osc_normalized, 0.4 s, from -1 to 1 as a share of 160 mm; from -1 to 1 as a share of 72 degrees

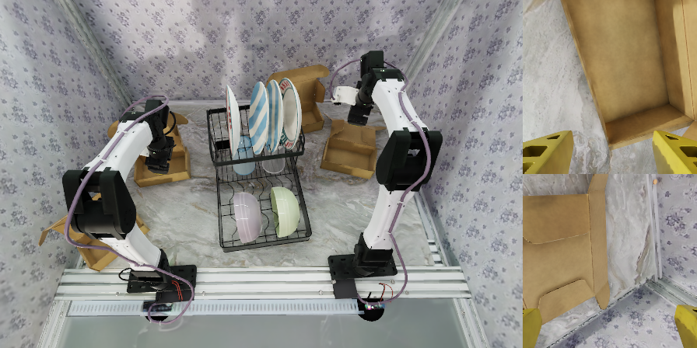R 495 -366 183, 46 -18 -87, 82 -29 50, 85. L 351 306 127, 18 17 -97, 98 -12 16, 49. Camera -141 9 852, 50 -3 -86, -6 -100 -1

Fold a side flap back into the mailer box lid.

[0.222, 0.045, -0.193, 0.014, 0.043, -0.007, -0.83, 0.101, -0.184, 0.066, 0.199, -0.132, -0.300, -0.06]
